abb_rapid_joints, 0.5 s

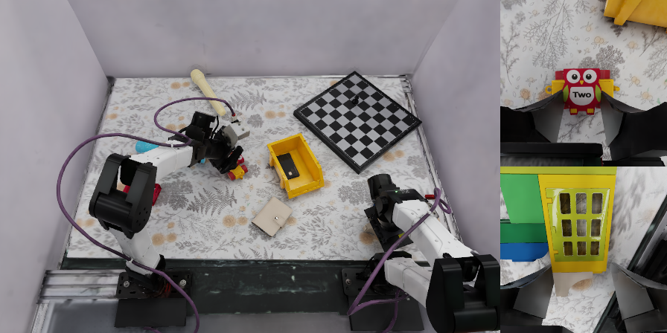R joints 4 60 26 -53 25 78, 132 -335 20, 7 -43 -90, -97 -26 4, 78. L joints -21 102 59 -10 25 29, 368 102 57, 37 -60 -71, -85 -52 0, 50. Camera -174 35 950, 50 1 -87, -1 -100 -1
T_ROB_R: MoveAbsJ [4.4,60.4,25.7,-52.8,24.7,78.1], vmax, fine, tool0;
T_ROB_R: g_MoveTo 77.6;
T_ROB_L: MoveAbsJ [-21.5,101.6,59.5,-9.7,25.0,28.9], vmax, fine, tool0;
T_ROB_L: g_MoveTo 49.6;

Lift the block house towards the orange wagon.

T_ROB_R: MoveAbsJ [4.3,59.9,25.3,-51.3,24.7,79.2], vmax, fine, tool0;
T_ROB_R: g_MoveTo 73.2;
T_ROB_L: MoveAbsJ [-21.2,101.9,58.6,-9.6,25.4,29.0], vmax, fine, tool0;
T_ROB_L: g_MoveTo 7.0;
